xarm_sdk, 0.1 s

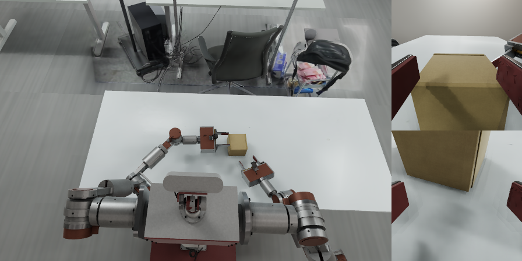R 379 -298 40, 83 36 -42, 40 -92 1, 84. L 481 -176 105, 7 -100 -2, -100 -7 1, 66. Camera -129 -10 1359, 47 1 -88, 4 -100 1
right.set_servo_cartesian([378.6, -298.3, 39.7, 179.1, -65.2, 24.5])
right.set_gripper_position(850)
left.set_servo_cartesian([480.9, -175.5, 105.1, 164.9, -88.8, -71.1])
left.set_gripper_position(669)

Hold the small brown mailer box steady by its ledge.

right.set_servo_cartesian([384.8, -290.1, 35.9, 179.8, -65.5, 23.8])
left.set_servo_cartesian([484.9, -181.6, 97.2, 185.9, -89.2, -92.8])
left.set_gripper_position(662)
